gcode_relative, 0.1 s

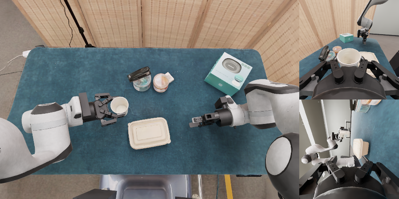R 418 -169 139, -24 96 -11, 3 -10 -99, 85. L 452 142 176, 38 -86 -34, -91 -40 1, 65. Camera 228 7 853, 37 2 -93, 9 -100 1

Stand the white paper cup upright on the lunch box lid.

T1 G91 G1 X0.0 Y0.0 Z0.0 A0.0 B0.0 C0.0 S84.8
T2 G91 G1 X-12.8 Y-20.2 Z-0.7 A0.0 B-0.1 C-2.3 S65.0
